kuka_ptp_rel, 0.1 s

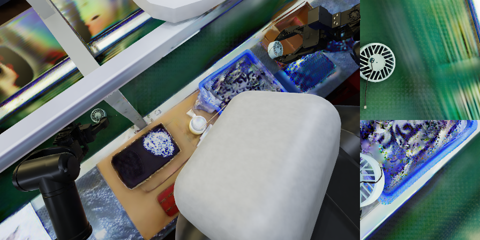R joints 61 -41 -62 -126 -12 24 65, 258 -501 185, 46 27 -85, 72 -66 19, 65. L joints -20 36 -16 -108 46 75 4, 518 225 72, 52 -25 -81, -42 -91 1, 92. Camera 157 50 852, 17 -13 -98, -62 -78 0

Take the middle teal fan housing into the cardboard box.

R: PTP_REL {A1 0.46, A2 -2.90, A3 -0.66, A4 1.62, A5 1.55, A6 4.25, A7 -0.37}
R: GRIP(54.2)
L: PTP_REL {A1 0.07, A2 0.10, A3 0.08, A4 -0.06, A5 0.08, A6 0.05, A7 -0.05}
L: GRIP(92.2)
